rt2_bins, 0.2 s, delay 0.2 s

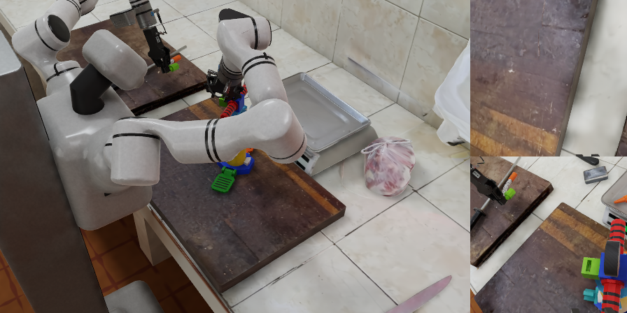R 295 -40 327, 18 57 -81, 70 -65 -30, 27. L 362 381 150, 8 -44 -89, -25 86 -44, 11. Camera -221 -833 1010, 42 60 -68, 82 -58 0

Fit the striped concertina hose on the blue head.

0 125 136 127 144 123 136 144 120 114 141 108 129 128 255
